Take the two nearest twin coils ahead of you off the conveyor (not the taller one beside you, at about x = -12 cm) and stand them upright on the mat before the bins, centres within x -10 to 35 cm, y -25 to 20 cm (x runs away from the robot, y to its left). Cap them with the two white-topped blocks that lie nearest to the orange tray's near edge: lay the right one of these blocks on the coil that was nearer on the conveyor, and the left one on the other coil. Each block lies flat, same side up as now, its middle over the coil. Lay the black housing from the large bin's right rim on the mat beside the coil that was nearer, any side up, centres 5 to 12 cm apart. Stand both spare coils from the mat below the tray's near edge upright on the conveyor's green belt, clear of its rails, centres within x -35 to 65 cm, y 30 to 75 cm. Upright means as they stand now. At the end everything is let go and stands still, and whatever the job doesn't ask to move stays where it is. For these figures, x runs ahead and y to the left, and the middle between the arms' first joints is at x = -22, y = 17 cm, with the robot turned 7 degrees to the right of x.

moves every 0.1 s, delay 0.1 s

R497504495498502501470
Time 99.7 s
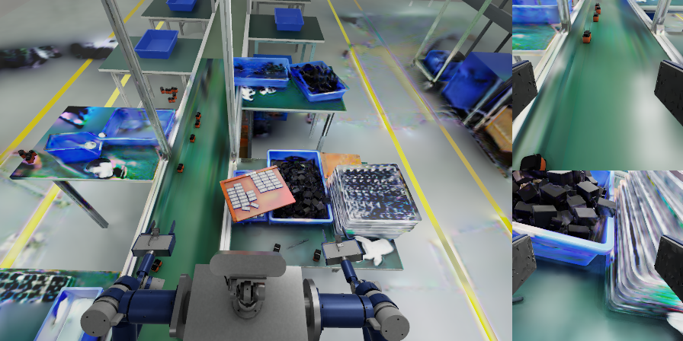C551 R604770376503539592597475508087e612750234 L401764380499536593600500502086e402752237

R493510490496505503471
R486519480492510507489
R480526471488514510500
R475533463485518512500
R473538459484521513500e384465492
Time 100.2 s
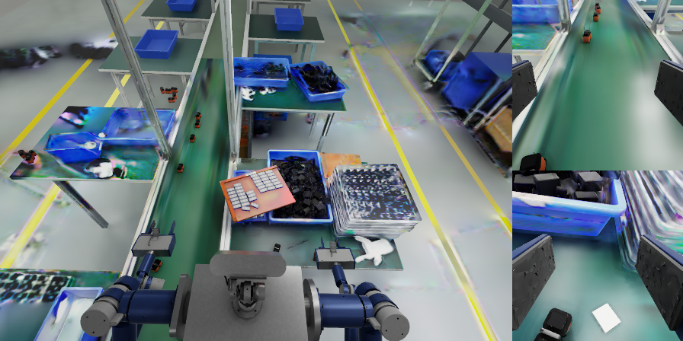C551 R598779366513553584599486493058e588748231 L401764380499536593600500502086e402752237

R474534462485520512500e400457501
R478529467487517511500
R484521477491511507500
R490513486494507504500e472480506
R494506493497503502500
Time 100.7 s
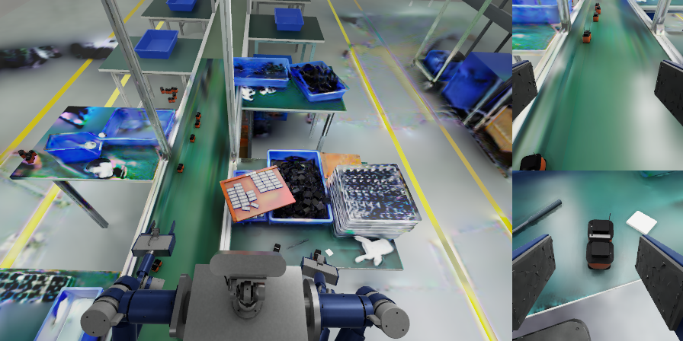C551 R586794350524573564594498467058e548732231 L401764380499536593600500502086e402752237

R498502498
hold
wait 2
R501504503
R503508507
R507515514501500501500
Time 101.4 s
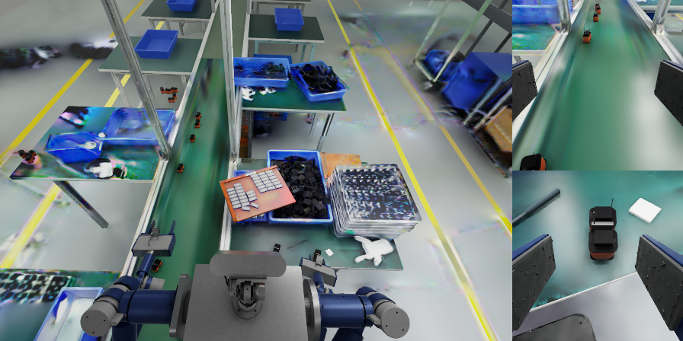C551 R586796350524574562594499465058e545731233 L401764380499536593600500502086e402752237

R510522520
R510521519500499500500
R508517517
R505511511
R502506506
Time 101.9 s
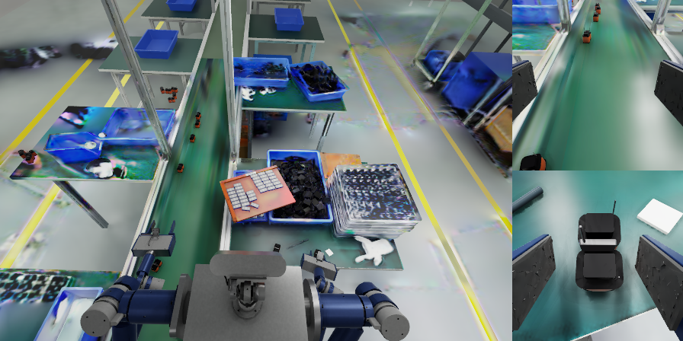C551 R590805358523574563594500466058e550741241 L401764380499535593600500502086e402752237

R501502502500500500460
R500500500500500501460
R500500500500500501482
R500500500500500500488
R500500500500500500488
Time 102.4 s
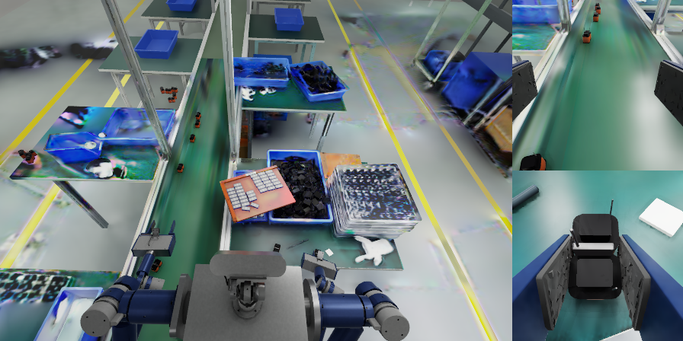C551 R591807359522575563594501466030e551743242 L401764380499535593600500502086e402752237

R499500500500500500488
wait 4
R500494500
R500487500
R495478500500497500490
R490470500500494500490
R477474500500485500490
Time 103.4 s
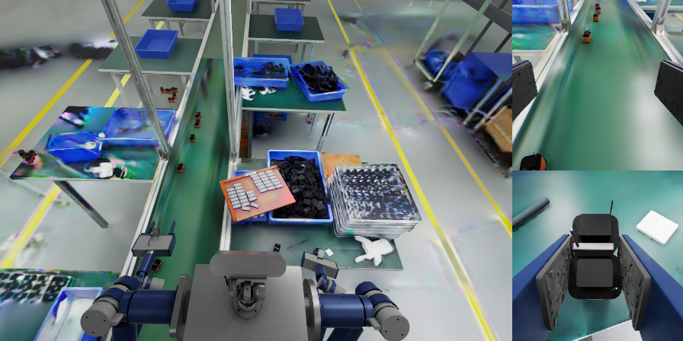C551 R589800359521575563595501468030e552743241 L401764380499535593600500502086e402752237

R466479501500478500490
R454489501500472500490
R446497502501467500490
R445500501500466500490
R445500500500465500490
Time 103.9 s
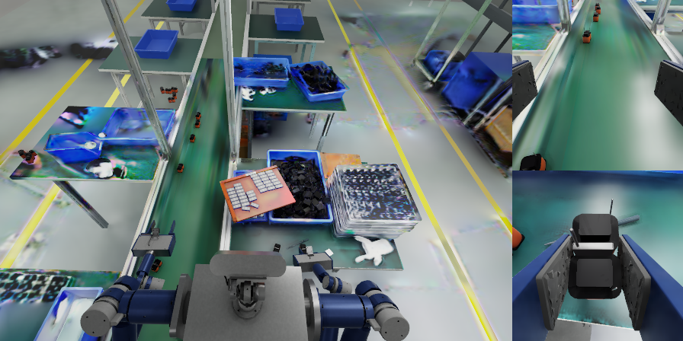C551 R567793360489575566599501516030e570751240 L401764380499535593600500502086e402752237

R444499501501465500490
R444499501501465500490
R445500500500465500490
R446500500500466500490
R444498501500468500490
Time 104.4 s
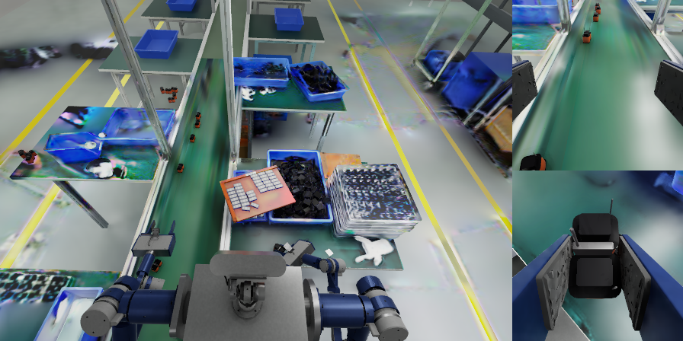C551 R536793360450574545567501574030e587761260 L401764380499535593600500502086e402752237

R444499502500470500490
R440498502501478500490
R438497502501485500490
R436498502500492500490
R434499502
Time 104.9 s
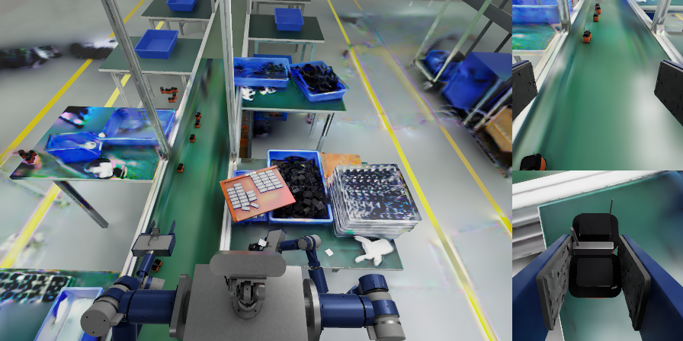C551 R505793361437575520532501595030e581762285 L401764380499535593600500502086e402752237

R433497502
R433498500
R434498502
R434498502e464480514
R437500501e467479515
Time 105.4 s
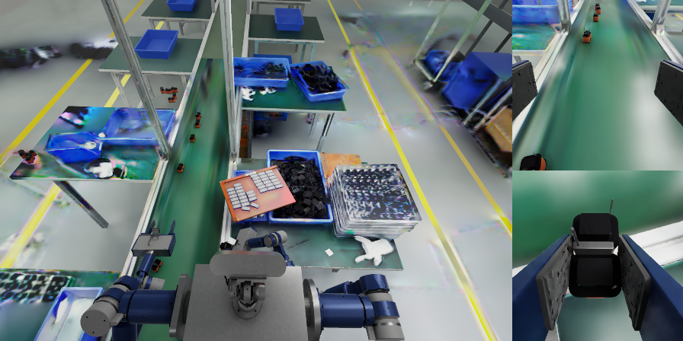C551 R470793362437575519531501595030e559754291 L401764380499535593600500502086e402752237

R440503501
R454513501
R468520500
R484523501
R495526499
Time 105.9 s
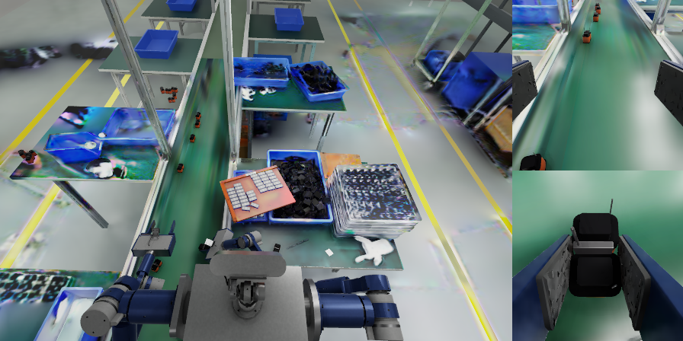C551 R446801362437575519530501595030e547745297 L401764380499535593600500502086e402752237

R499517500
R500508501
R499503500
hold
hold
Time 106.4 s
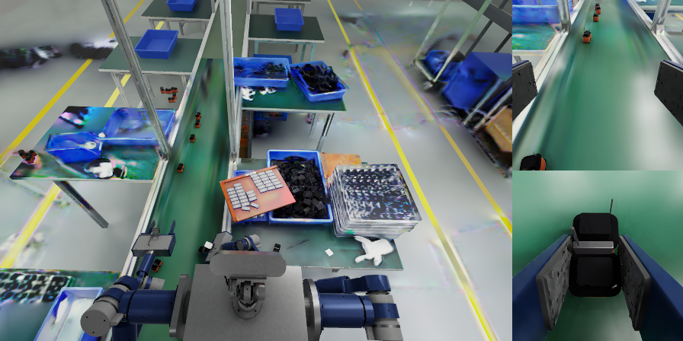C551 R445807362437575519530501595030e547744298 L401764380499535593600500502086e402752237

hold
hold
R500500500500500500522
R500500500500500500522
R500500500500500500508
hold
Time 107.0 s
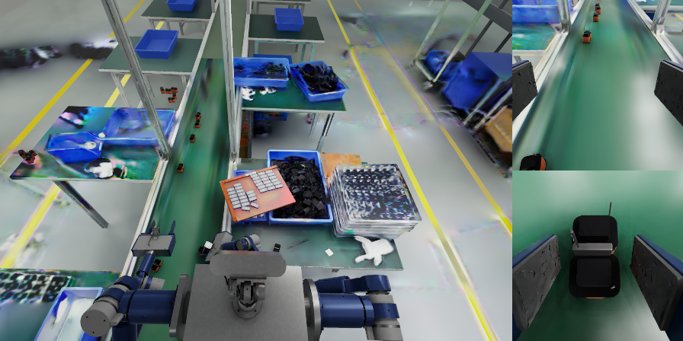C551 R445807362437575519530501595050e547744298 L401764380499535593600500502086e402752237

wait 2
R501495500
R502489500
R507480499
R512475497
R525476495
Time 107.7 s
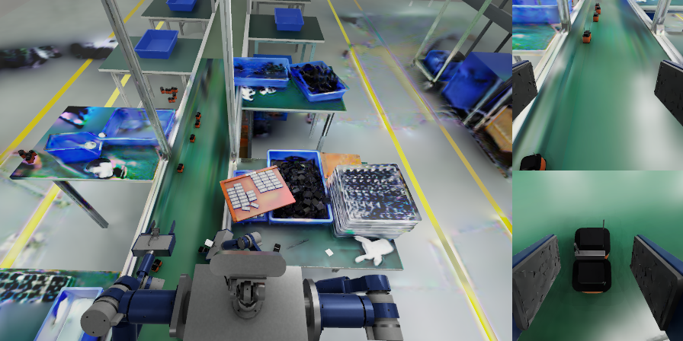C551 R446800363436574519530501595050e548746297 L401764380499535593600500502086e402752237

R536479493
R547488493501500500531
R555498491500500500531
R561503491500500500510
R560503493
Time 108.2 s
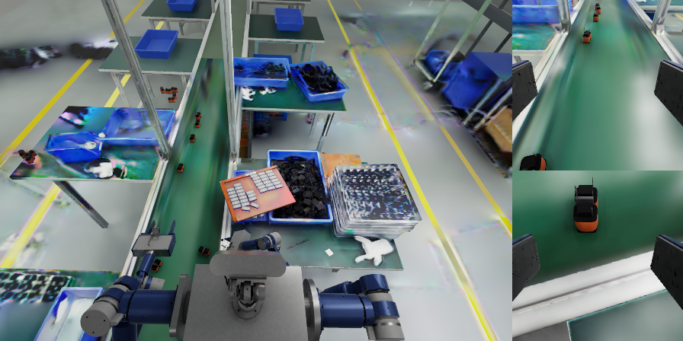C551 R470792359436574520530500595081e561755289 L401764380499535593600500502086e402752237

R561503496
R560503498
R562503501
R562503504
R561503506
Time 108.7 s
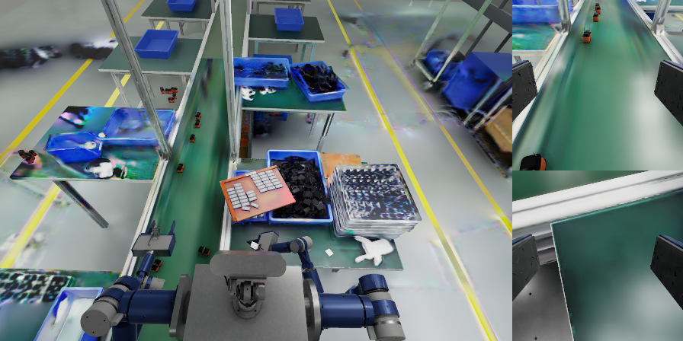C551 R502793358436574520530500595081e583762283 L401764380499535593600500502086e402752237

R562502506500501500500
R562502506
R561502506
R553503506
R545502505
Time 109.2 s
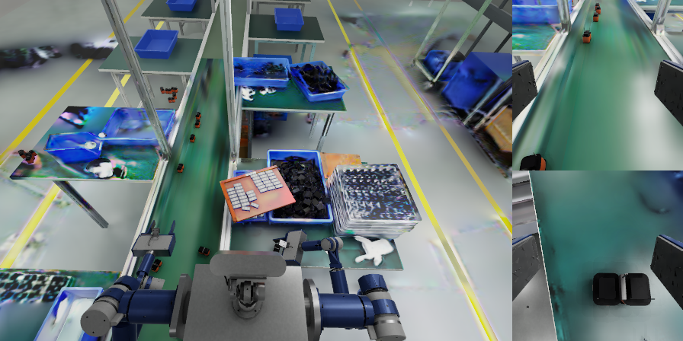C551 R534794361436574521531500595081e603763282 L401764380499535593600500502086e402752237

R531501503
R518500501
R508500500
R502501499
hold
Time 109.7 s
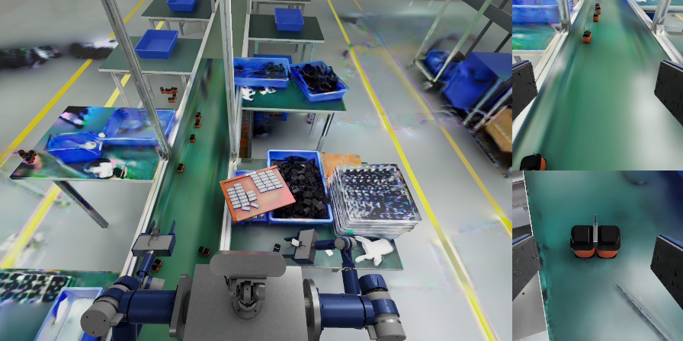C551 R546794362436574521531500595081e612762281 L401764380499535593600500502086e401752237

hold
R497504501 L498504494497501500471
R494509502 L497508489495503501471
R489517504 L493517477490506502489
R484523505500500499500 L490523467485507502500
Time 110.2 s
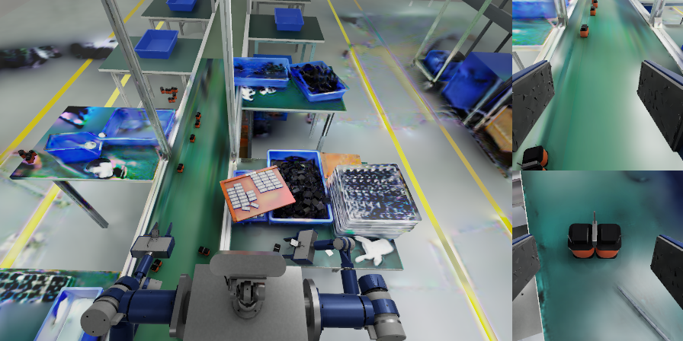C551 R545797363436574521531500595081e610762281 L401767377502541591600501498060e394748235

R483522504 L487530457480510503500
R486518504 L485533451478512504500e421443492
R490512503 L485535448477512504500
R494506502 L485535448477512504500
R498502501501500500460 L487532453479511503500
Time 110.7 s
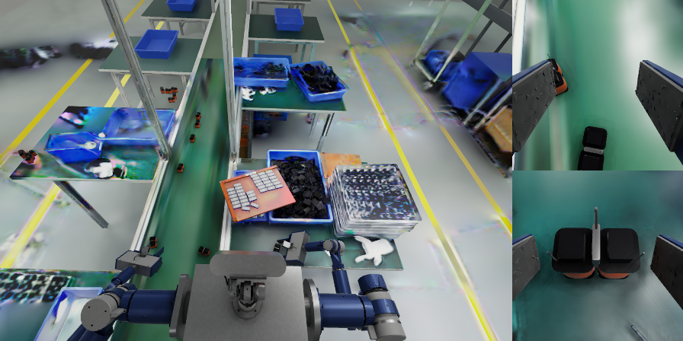C551 R538807365437574521531500595081e605763281 L392783353513572568598503479058e361724231

R500500500501500500460 L489527460482509503500
R500500500500500500483 L493518472488506502500
R500500500500500500488 L496511482492504501500e485479511
R500500501500500500488 L498506492496502500500e490487508
R500500501500500500488 L500502498
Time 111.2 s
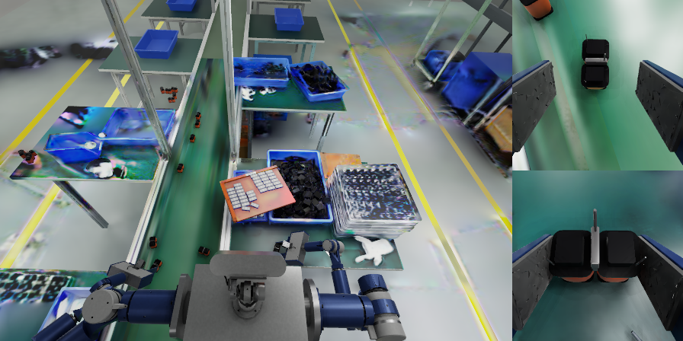C551 R538807365436574521531500595055e604763281 L387794337517587547594500466058e346706237

hold
hold
hold
R500494500 L500504503
R500487500 L501509505
R495478499 L503518510
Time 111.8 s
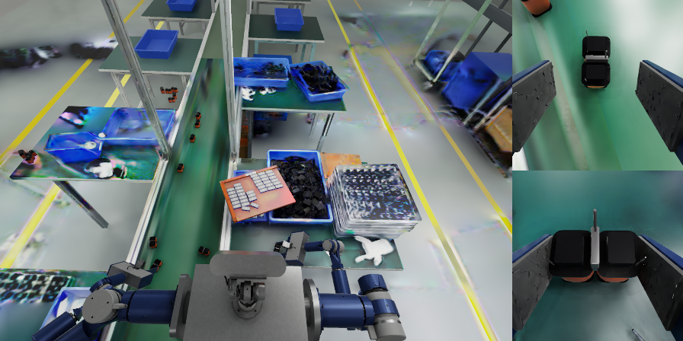C551 R537806365437575521531500595055e604763281 L387795337517587546594500466058e345706239

R491472497 L503524515500501501500
R477473494 L503523516
R464478491 L503519514
R452488487 L502512509e497507512
R442496484 L502506506e497502508
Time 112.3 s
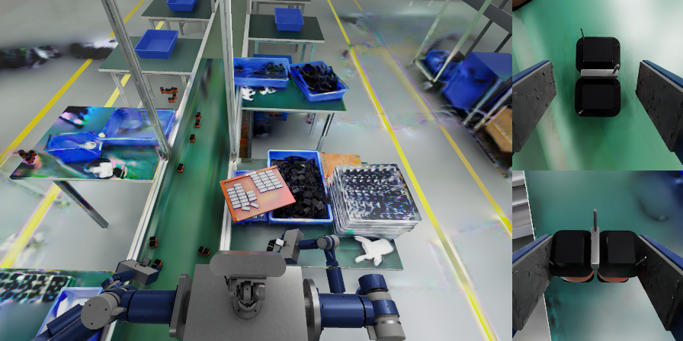C551 R526794362437575521531500595055e597763284 L389806343516587546594500466058e344715247

R437498483500499500490 L501502502500501500460
R437498483 L500500501500501500460
R438498483 L500500500500500500482
R439499484500499501490 L500500500500500500488
R437498483 L500500500500500500488
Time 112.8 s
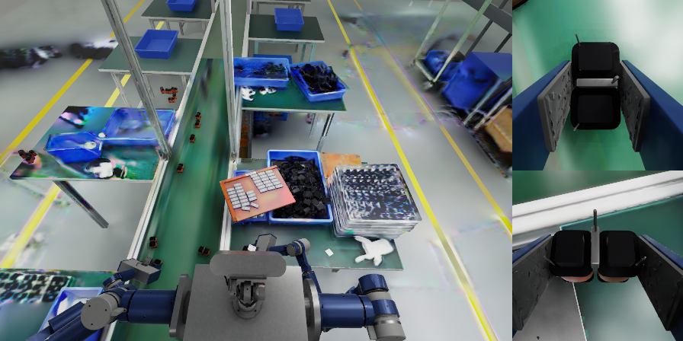C551 R493793353437575521530499595055e577761281 L390807344517587546594500465030e342715249

R439499483 L500500500500500500488
R439500483500499500490
R437499483
R441501485
R447505486500499500490
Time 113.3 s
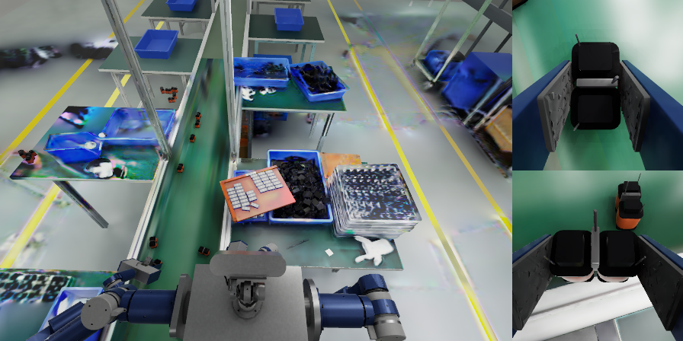C551 R460793345436574520529499596055e558754279 L390807344517587546594500465030e342715249

R460514489
R471521492
R486525496
R496525498
R500516500
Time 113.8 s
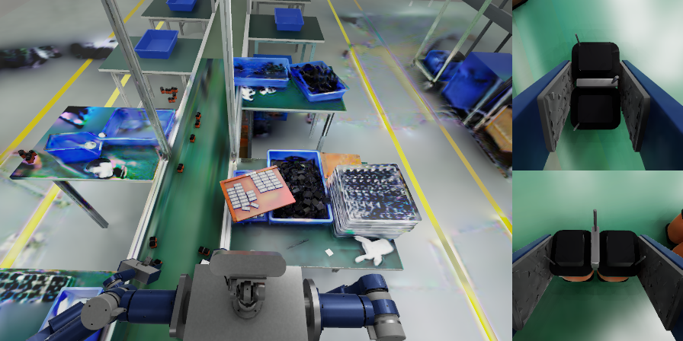C551 R444803340436575519527499596055e550750281 L390807344517587546594500465030e342715249

R500508500
R500504500
Le497496502
Le497496502
hold
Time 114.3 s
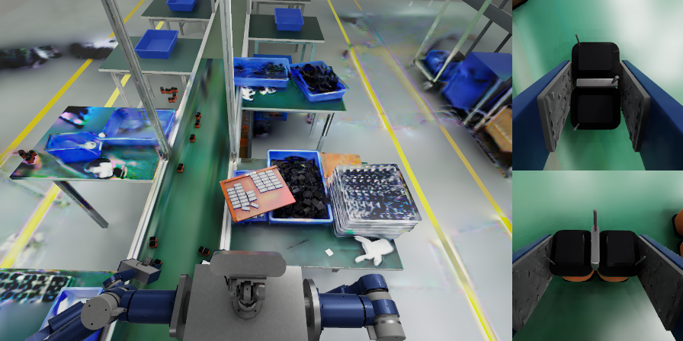C551 R444807340436575519528499596055e550750281 L390807344517587546594500465030e342715250

hold
hold
R500500500500500500522 L500494500
R500500500500500500522 L500488500
R500500500500500500508 L505479501
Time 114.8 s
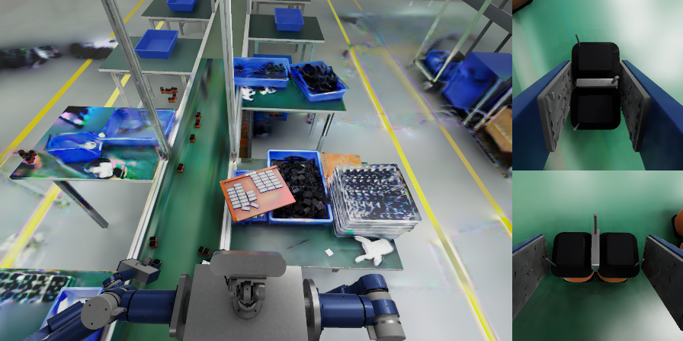C551 R444807340436575519528499596071e550750281 L389806344517587546594500465030e341714250

L509473501500502500490
R501494499 L521475504500504500490
R502488499 L534478506500505500490
R507479501 L548485511501508500490
R512472502500499499500 L555495512501509500490
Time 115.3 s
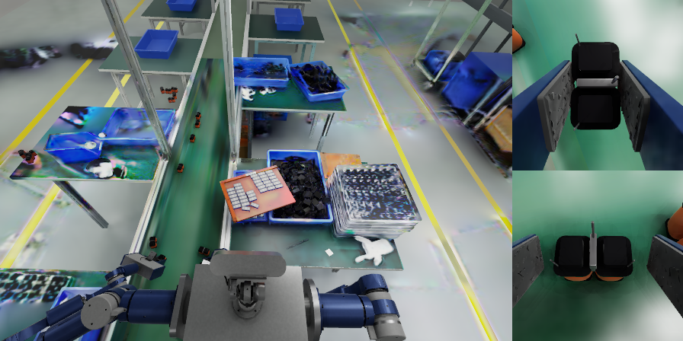C551 R445803340436575519528500596075e550750281 L401794346520587544592500460030e339714259

R524472508500499497500 L559497514501510500490e500527575
R534474513499499495500 L561495518502510501490e522552558
R544480520499498494476 L567494519502511500490e544571544
R551486525500498493476 L569493520502511499490e558571536
R555488527500498492491 L566494518501509499490
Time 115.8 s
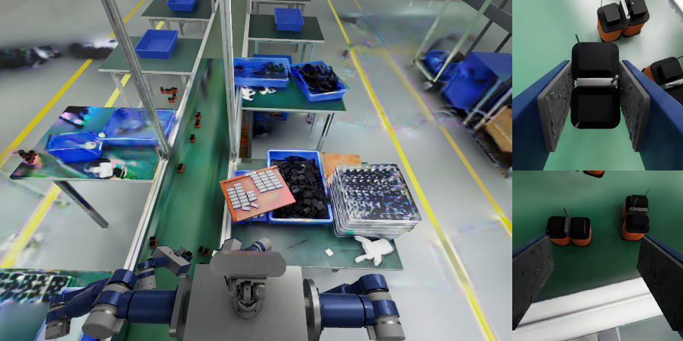C551 R462790347441579516525499597057e553751285 L432794351527587540582500443029e348735287

R555488527500497492500 L562496515501509499490
R556489528500498492500 L563496515501510499490e566538525
R556489528500498492500 L563497514501509499490e571534518
R556489528500498491500 L564498512500508499490
R555489528500498492500 L561498513500509500490
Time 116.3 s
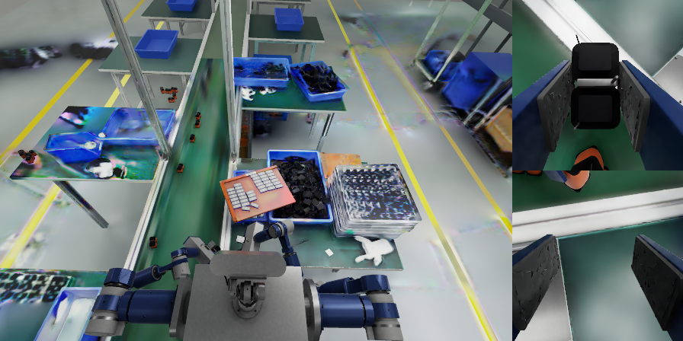C551 R492784361454588513520496598052e561752299 L466793358534587535571501429030e382756301

R556488528500498492500 L563497513500509499490e563510516
R556488528499498492500 L562497513500509499490e566508507
R556488528499498492500 L562498511499509499490
R555488527500498492500 L561499512500509500490
R556488528500498492500 L557501512501508499490e554494504
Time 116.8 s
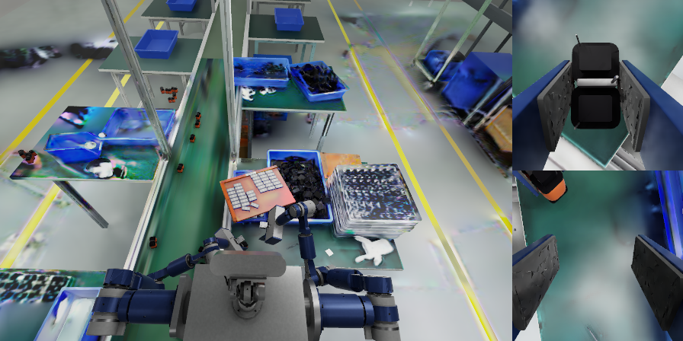C551 R522777375467594511514494599052e571749317 L499793364540587528557500418030e411758311

R555489528500498492500 L549507511500507500490e551496494
R557488528500498491500 L538516507499505500490
R557488528500498491500 L526523505500503499490
R557488528499498492500 L512526502e515504483
R556488528499498492500 L503524501e514506477
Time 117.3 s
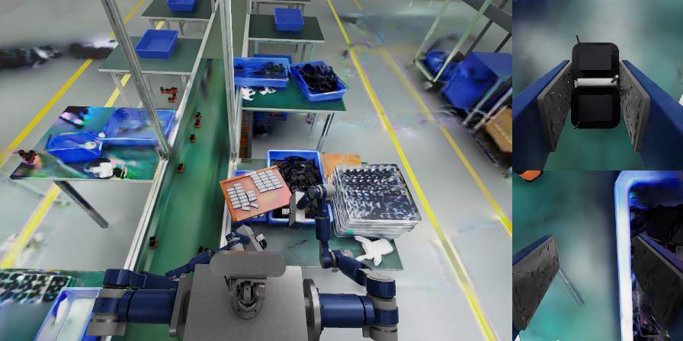C551 R552771390481598509508492599052e586741332 L520800368543587524547501412030e429756312

R555489528500498492500 L501516499
R555491530500498492500 L500509500
R553494532500498492500 L499504500
R553496534500498492500 Le511501488
R552500534499498492500 Le514501486
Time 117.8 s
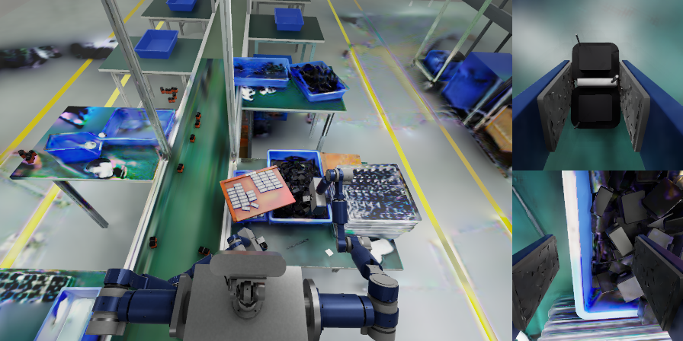C551 R581767405495600507502493600052e600729343 L520806368544587524547500412030e432757306

R550500536500498492500
R543500532500499493500
R537500528499499494500
R526500520500499495500 Le510499491
R517499512500499497500 Le512499490
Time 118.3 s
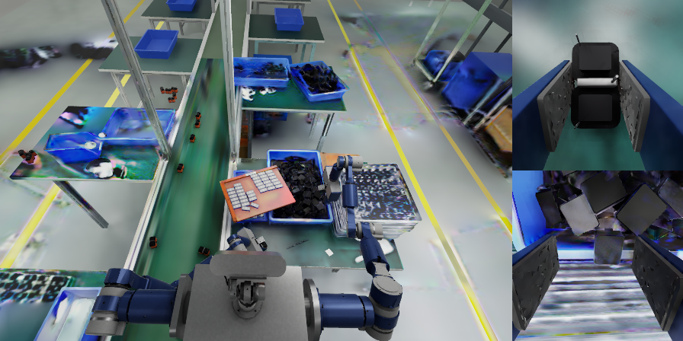C551 R604767422508599507498493600052e607714350 L520806368544587524547500412030e435757303

R508500505
R502499501
hold
hold
hold
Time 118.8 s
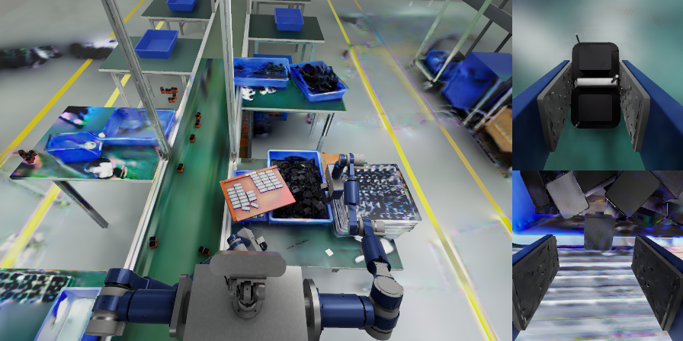C551 R607767424510599507497494600052e607710351 L520806367544587524547500412030e437757301

hold
hold
hold
R501505501
R502510502
R504519502
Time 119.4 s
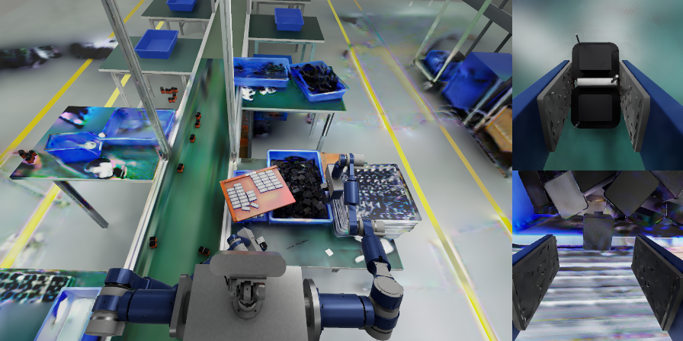C551 R607768425510599507497493600052e607711351 L520806367544587524547500412030e437757300

R505526503501501500500
R505527503
R504526502
R503520501
R502514501
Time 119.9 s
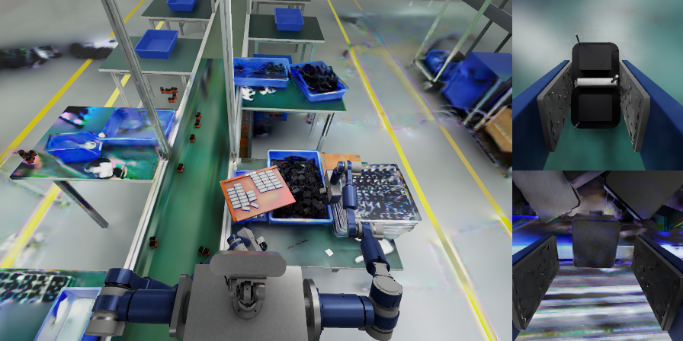C551 R610781426510599507498493600052e607714350 L520806367544587524547500412030e437757300

R501509501
R501505500
R500503500500500500468
R500501500500500500468
R500500500500500500487
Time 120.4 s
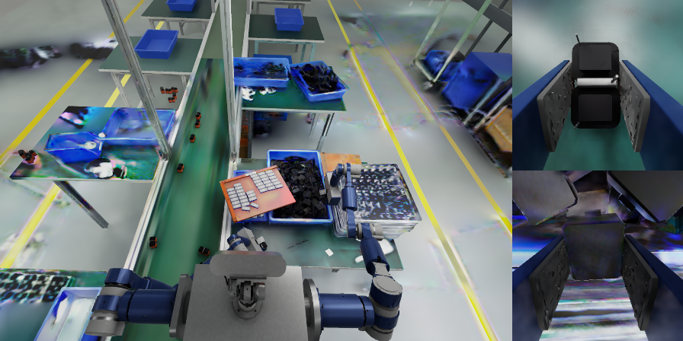C551 R610785426510599507498493600034e607715350 L520806368544587524547500412030e437757300

R500500500500500500487
R500500500500500500487
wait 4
R500495500 L500500500500500500522
R501491500 L500500500500500500522
R500481501 L500500500500500500508
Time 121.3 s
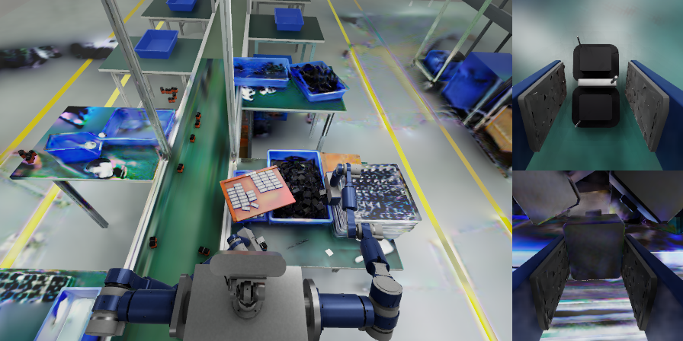C551 R610784426510599507498493600034e607715350 L520806368544587524547500412046e438757300

R500472501
R496467497 L499494499e508498495
R492467493 L499487499e511497495
R480477485 L494478498500499500500
R469486477 L487471498500498500500
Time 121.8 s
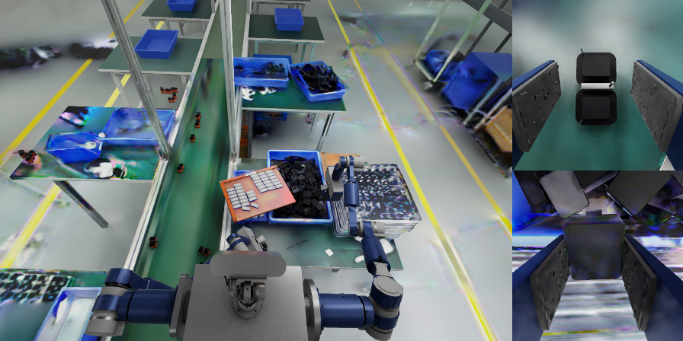C551 R607769424510599507498493600034e607713350 L520802368544586524548500412050e439757298

R459496469 L472475498500493500500
R452503463 L459480498500489500500
R449504461 L446491497499486501507e490509475
R448504461 L438499498499483500507e486510469
R450508462 L435503498499482500500
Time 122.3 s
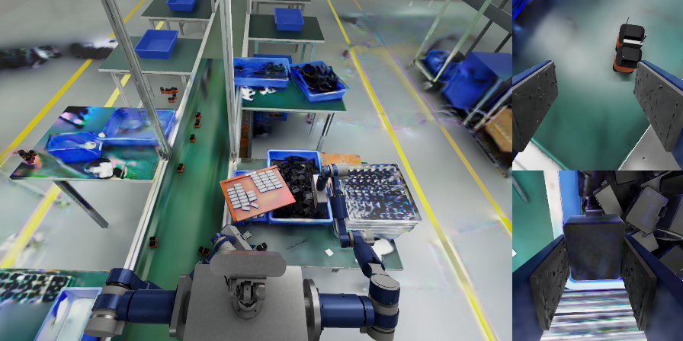C551 R584768406510599507499493600034e600726344 L500791367540586532563500422056e436760291

R450512463 L435501498500483500500
R453520464 L435502498500483500500
R454526464 L433502498500482500500
R457531466 L435502498500482501500
R458535468 L435502497499482501500
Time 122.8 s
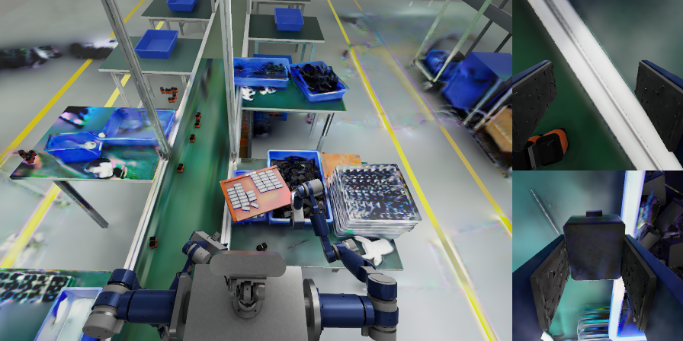C551 R558778387510599507499493600033e587738335 L464791368527586543585500447057e425763278

R462538471 L435502497499483500500
R466539473 L435501498500482500500
R475540480 L434502498500482500500
R484540487 L435501498500483500500
R492534494 L435501498500482500500
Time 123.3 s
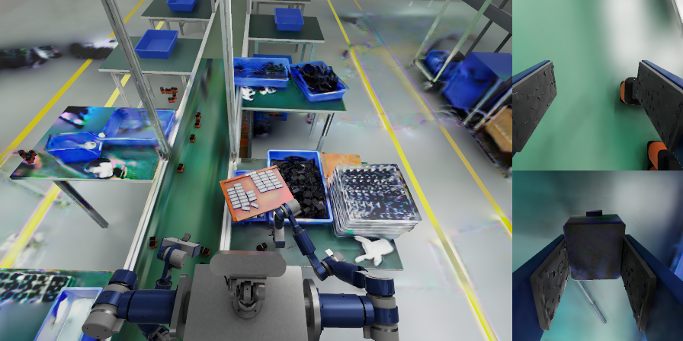C551 R540798374510599507498493600033e579747322 L428793367510587548598500479057e418764270

R498528498 L436501499500482500500
R500518499 L434501499500482500500
R500509499 L434500499500483500500
R500503500 L442500499500485500500
L451500499500486500500
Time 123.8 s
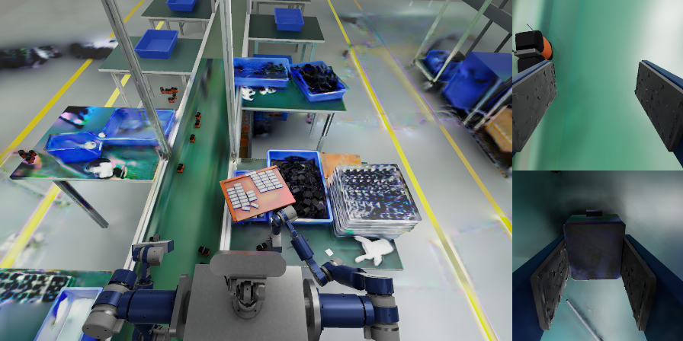C551 R539808373509599507498493600033e579750318 L393794366494587548599500512057e410763269

L465500500500490500500
L479499500500495500500
L490500500
L497500500
hold
